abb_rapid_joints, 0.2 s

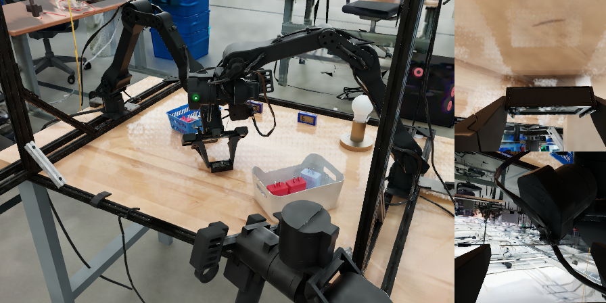R joints 31 123 106 -74 74 -96, -60 -18 242, 84 48 -27, -52 84 -13, 79. L joints -1 120 64 1 28 -145, -107 -2 26, -50 -49 -71, 70 -72 0, 61. Camera -984 -504 647, 76 41 -50, 48 -88 0
T_ROB_R: MoveAbsJ [31.4,122.6,106.2,-74.3,73.7,-96.5], vmax, fine, tool0;
T_ROB_R: g_MoveTo 79.5;
T_ROB_L: MoveAbsJ [-1.3,119.6,63.7,1.2,28.5,-145.5], vmax, fine, tool0;
T_ROB_L: g_MoveTo 60.6;

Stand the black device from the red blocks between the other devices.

T_ROB_R: g_MoveTo 79.3;
T_ROB_L: MoveAbsJ [-1.3,114.4,66.4,-6.7,28.4,-145.6], vmax, fine, tool0;
T_ROB_L: g_MoveTo 47.0;
